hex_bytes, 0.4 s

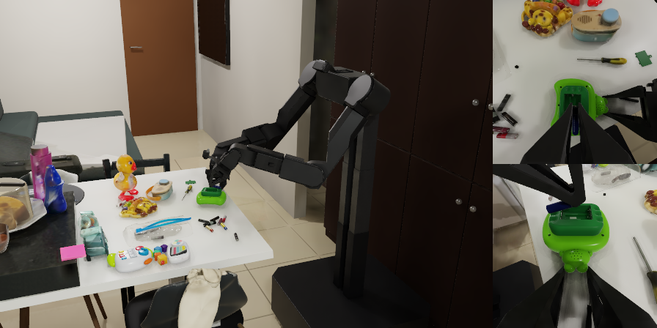R -134 803 1862, -9 59 -80, -99 1 12, 35. L -141 734 1783, -59 80 5, 8 0 100, 9. Camera 820, 0 34 94, 100 0 0

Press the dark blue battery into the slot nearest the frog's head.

800800800800800800C897DE8338628297FA7B0FFF
